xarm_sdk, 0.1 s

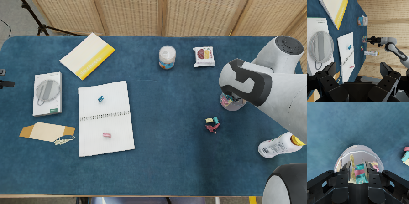R 585 -320 67, 1 0 -100, -70 71 0, 26. L 551 536 158, 7 -96 -26, 2 -26 97, 85. Camera 234 -14 824, 37 3 -93, 7 -100 -1
right.set_servo_cartesian([585.0, -319.6, 67.3, -179.8, 0.6, -135.3])
right.set_gripper_position(256)
left.set_servo_cartesian([551.3, 536.4, 157.7, 104.9, 0.2, 4.4])
left.set_gripper_position(850)

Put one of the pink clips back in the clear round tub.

right.set_servo_cartesian([569.8, -308.9, 116.3, -179.9, 0.1, -128.9])
right.set_gripper_position(257)
left.set_servo_cartesian([551.3, 536.4, 157.6, 104.9, 0.2, 4.5])
left.set_gripper_position(848)
